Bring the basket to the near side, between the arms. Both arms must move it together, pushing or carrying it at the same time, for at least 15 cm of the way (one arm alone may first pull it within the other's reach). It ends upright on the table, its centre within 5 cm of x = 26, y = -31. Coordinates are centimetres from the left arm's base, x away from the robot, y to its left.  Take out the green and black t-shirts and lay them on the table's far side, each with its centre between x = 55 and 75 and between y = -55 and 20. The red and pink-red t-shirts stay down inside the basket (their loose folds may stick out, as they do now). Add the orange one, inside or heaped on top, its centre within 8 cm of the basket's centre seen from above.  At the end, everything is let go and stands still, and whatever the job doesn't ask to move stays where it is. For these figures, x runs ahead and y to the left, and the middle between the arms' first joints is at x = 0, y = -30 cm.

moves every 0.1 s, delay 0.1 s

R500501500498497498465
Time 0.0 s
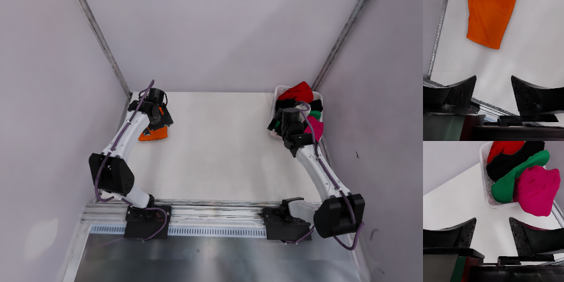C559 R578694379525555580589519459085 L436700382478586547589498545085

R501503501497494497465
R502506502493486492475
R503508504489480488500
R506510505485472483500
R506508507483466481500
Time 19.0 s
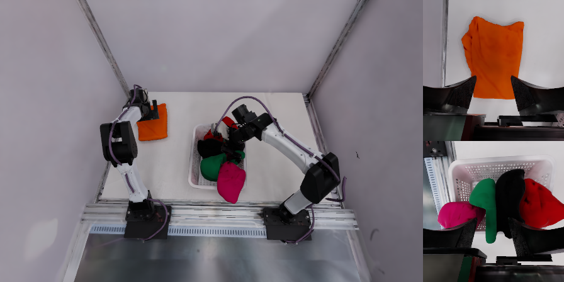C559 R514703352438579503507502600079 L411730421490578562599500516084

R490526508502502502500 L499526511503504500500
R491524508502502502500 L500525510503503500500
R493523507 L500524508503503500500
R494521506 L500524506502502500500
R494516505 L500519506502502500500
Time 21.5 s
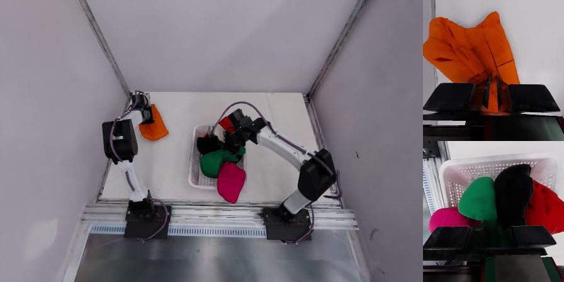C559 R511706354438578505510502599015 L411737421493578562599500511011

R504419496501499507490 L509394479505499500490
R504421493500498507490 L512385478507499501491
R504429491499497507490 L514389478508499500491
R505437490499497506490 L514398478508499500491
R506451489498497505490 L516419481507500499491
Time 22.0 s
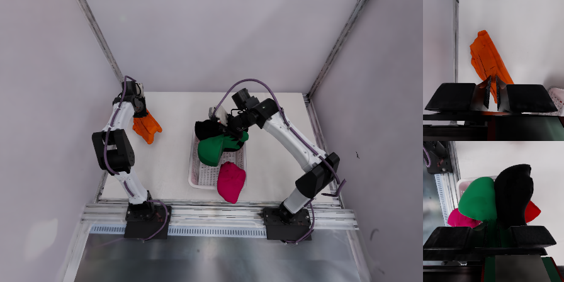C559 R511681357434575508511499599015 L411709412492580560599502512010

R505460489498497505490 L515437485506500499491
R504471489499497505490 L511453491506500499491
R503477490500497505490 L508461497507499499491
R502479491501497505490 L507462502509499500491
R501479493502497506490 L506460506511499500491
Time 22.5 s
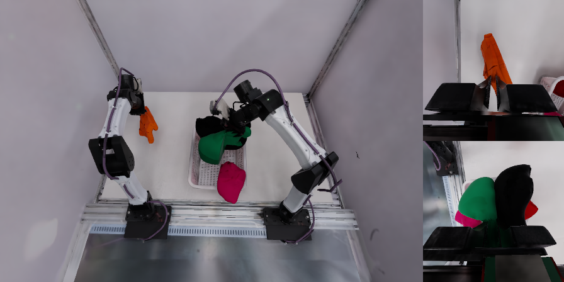C559 R512675355435576505511503599015 L413700405493582556599501511010

R500478495503497506490 L506459509513499500491
R499477496504497507490 L507460510513499500491
R499479497504498506490 L506463508512500500491
R499485497503498505490 L504471507510500500491
R500490496502499503490 L501484505506499500491
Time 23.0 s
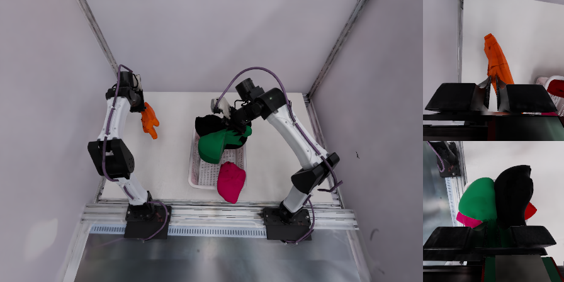C559 R512672355432574505510502599015 L415692406493579561599500511010

R501493497 L499497504
R502494497 L499505504
R502494498 L499506504
R501497499 L499506504
L499507503
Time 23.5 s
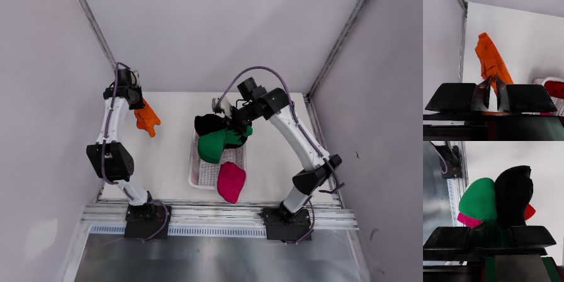C559 R512669354431572505509501600015 L415688407492576565599500512010

R500503502 L500507502
R500503502 L500507501
R500503502 L500507500
R500503502 L500505499
R499503502 L500503499
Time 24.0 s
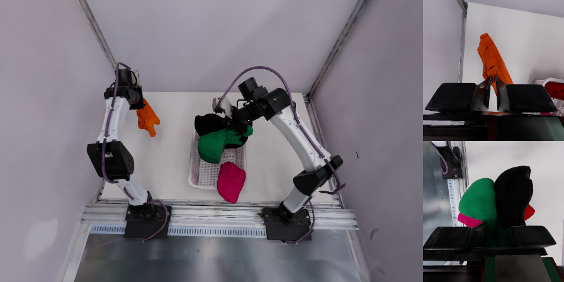C559 R512669353430571506509500600015 L415689408492576565599500512010

R500503502 L500502499
R500503502 L500502499
R500503502 L500502499
R500503502 L500502499
R500503502 L500502499
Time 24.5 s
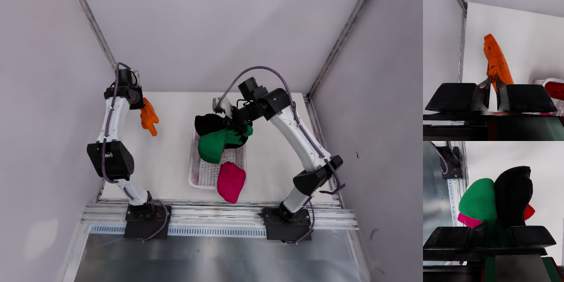C559 R512669353430571506509500600015 L415689408492576565599500512010

R500503502 L500502499
R500503502 L500502499
R499503502 L500502499
R499503501 L500502499
R499503501 L500502499
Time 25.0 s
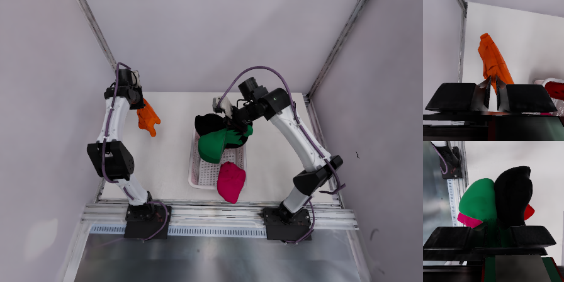C559 R512669354430571506509500600015 L415689408492576565599500512009

R499503501
R499502501
R499502501
R499502500
hold
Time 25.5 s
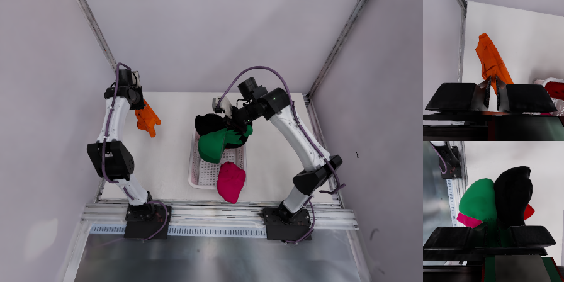C559 R512669354431572506509500600015 L415689408492576564599500512009

hold
hold
hold
hold
hold
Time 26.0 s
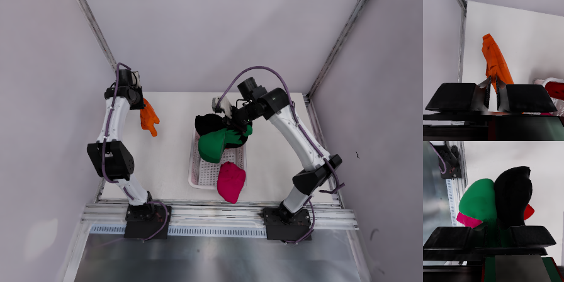C559 R512670354431572506509500600015 L415689408492576564599500512009

hold
hold
hold
hold
hold
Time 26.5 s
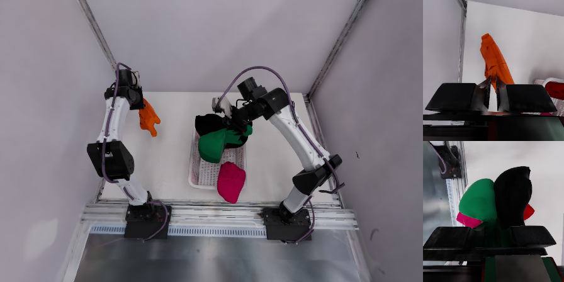C559 R512670354431572506509500600015 L415689408492576564599500512009

hold
hold
hold
hold
hold
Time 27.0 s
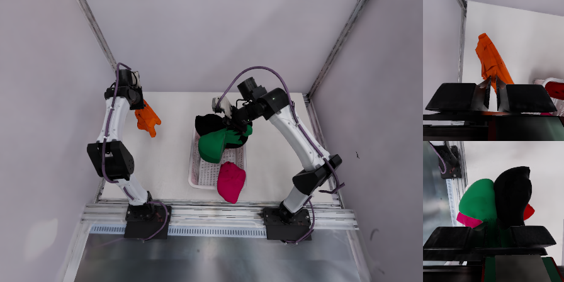C559 R512670354431572506509500600015 L415689408492576564599500512009

hold
hold
hold
hold
hold
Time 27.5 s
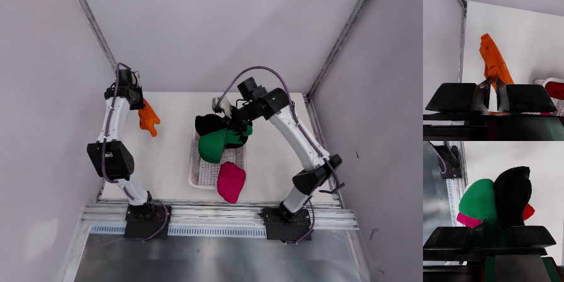C559 R512670354431572506509500600015 L415689408492576564599500512009

hold
hold
hold
hold
hold
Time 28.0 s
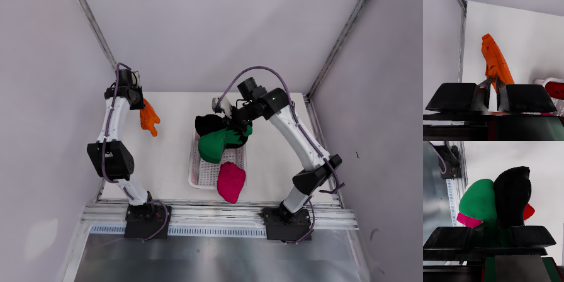C559 R512670354431572506509501600015 L415689408492576564599500512009

hold
hold
hold
hold
hold
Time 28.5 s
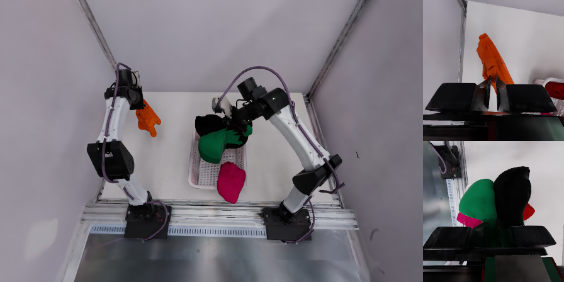C559 R512670354431572506509501600015 L415689408492576564599500512009

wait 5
R505499505500502500490 L504497497500503500491
R509499510500504500490 L507494494501506500491
R518499522500510501490 L515487486502513500491
R528499534500515501490 L524479479502520500491
R537500547501521502490 L535466471505528499491
R541500555501525503490 L543456466506534498491
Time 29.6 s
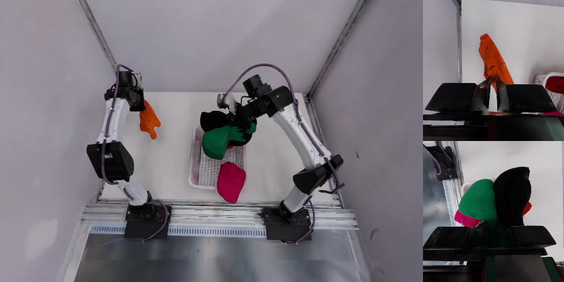C559 R518670360432572512518501598015 L417690405498577564600500504009

R541500561502527503490 L551456462506538498491
R540501564503528503490 L555461459505540498491
R536504567503529502490 L560464459504540498491
R533507571503530502490 L562463459505541497491
R528509573503531502490 L565462459505541497491
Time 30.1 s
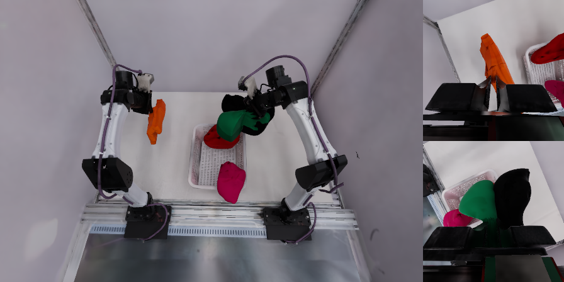C559 R534670378436569534548501588015 L433679393525575562593499464009

R526508573505532502490 L567463458505540497491
R521506573507533502490 L571468457504540497491
R518504573509534502490 L574472455503540496491
R514505573509534503490 L578477455502539496491
R512508574509535503490 L580481455502538496491
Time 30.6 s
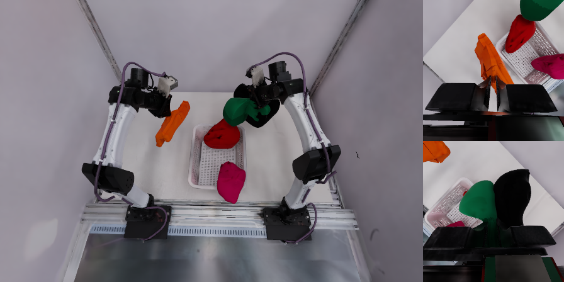C559 R541675397450568553574502567015 L458670381551572546567500426009

R508510573510536503490 L582488458500537497491
R505509573511536502490 L582496461499535497491
R502510573512535502490 L577508466498532498491
R500511572512534502490 L572517468498530499491
R501520569511531501490 L559532475499524499491
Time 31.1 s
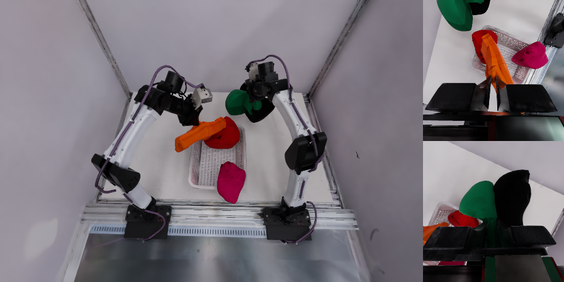C559 R542686417472568567593501537015 L489670366566573519529499404009

R502528565509529500490 L550544482500520499491
R503536557506524500490 L535560489501513500491
R502541551505520499490 L527566496502509500491
R502539542503516499490 L520563502504506498491
R503534537502513498490 L516554506506503497491
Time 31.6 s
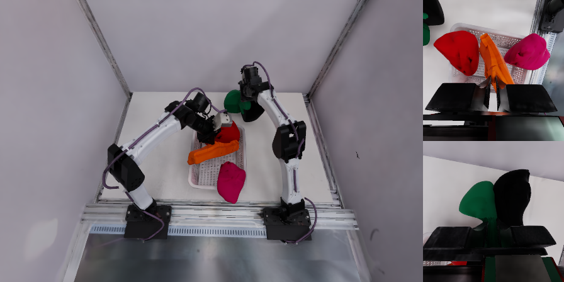C559 R540706433489571569599501515015 L502695358562578501510493401009

R503523532502510499490 L514540509507502495491
R505515526502508498490 L512533507506502495491
R507509518501507498490 L510522506505502496491
R507508512500506497490 L509515505505502496491
R507508509500506497490 L506507503503502498491
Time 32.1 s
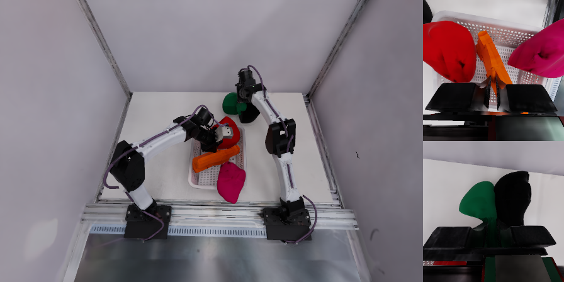C559 R538716440491573568599502511015 L504712359564577503508496400009

R508508507500506497490 L505505503503501498491
R508507506500506497490 L503502503
R508507506500505497490 L503502502
R508507506500505497490 L503501502
R508507506500505497490 L502501502
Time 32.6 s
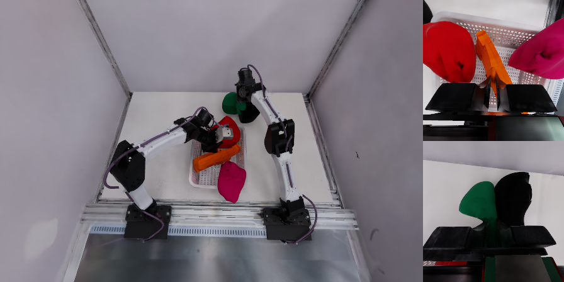C559 R538716441492573568599502510015 L505713359565576503508497400009

R508507505500505497490 L502501501
R508507503500504497490 L501501501
R507506501500503497490
R505506500499502497490
R503505499
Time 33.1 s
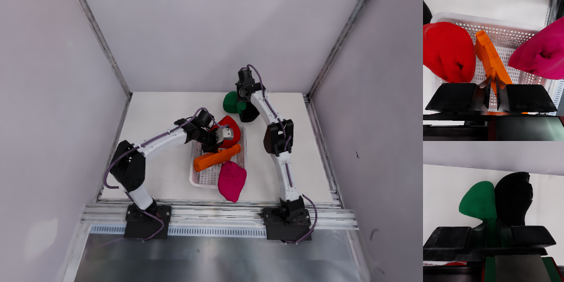C559 R539717442495572569600501506015 L506714359565576504507498400009

R502505499
R501504499
R501504499
R500504499
R500503499
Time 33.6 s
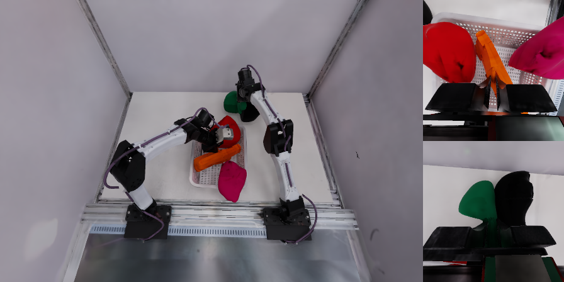C559 R539717442497572569600499505015 L506714360565576504507499400009

R500502498
R500502498
R499501498
R499501498
R499501498
R499501498
hold
R499501498
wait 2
R499500498500499500540 L500500500500500500540
